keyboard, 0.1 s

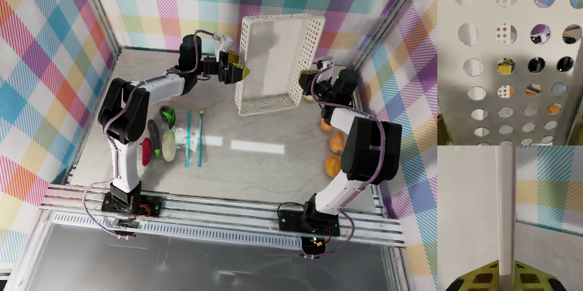R 322 658 647, -43 19 88, 90 14 41, 5. L 95 595 618, 99 5 11, 12 -34 -93, 88. Camera 860, 2 88 47, 100 -2 0

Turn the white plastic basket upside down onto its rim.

R> d1 r7 w7 i4 j1 x5 L> d1 r6 w4 i4 j1 x42
